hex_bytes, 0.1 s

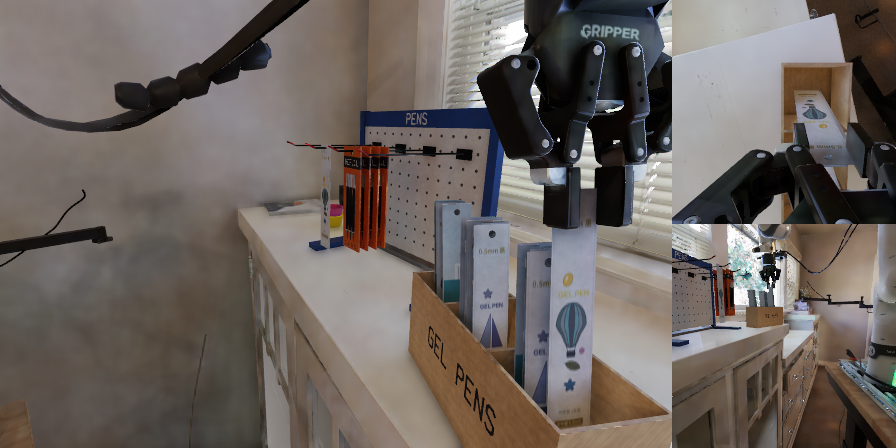R 159 53 225, 4 98 -17, -99 1 -15, 33. Camera 272, 0 27 96, 100 0 0

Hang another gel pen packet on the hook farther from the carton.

7FF80380A800800800C9C
